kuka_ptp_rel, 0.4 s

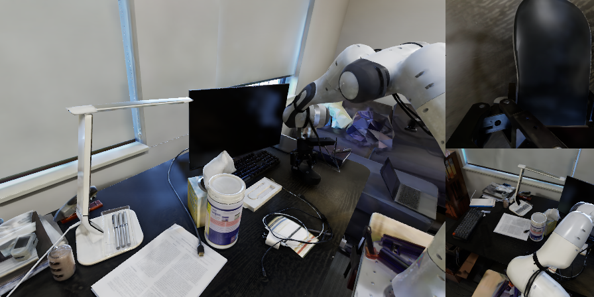R joints -24 52 -24 -90 22 119 -22, 431 -421 25, -24 21 -95, 56 83 5, 68. Camera 235 553 596, 50 -73 -47, -80 -60 8

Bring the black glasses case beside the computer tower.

PTP_REL {A1 0.00, A2 -0.18, A3 0.05, A4 -0.33, A5 0.00, A6 0.44, A7 -0.03}
GRIP(28.3)
